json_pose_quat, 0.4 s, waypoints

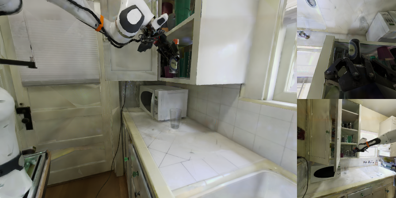R 706 -102 469, 70 -15 -69, 22 98 2, 47. Camera 209 -572 390, 56 80 -20, 82 -57 0
{"arm": {"position": [0.706, -0.102, 0.469], "rotation": [0.389, 0.104, 0.914, -0.036], "gripper": 0.047}}

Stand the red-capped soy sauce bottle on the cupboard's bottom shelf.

{"arm": {"position": [0.769, -0.118, 0.461], "rotation": [0.393, 0.106, 0.912, -0.048], "gripper": 0.007}}
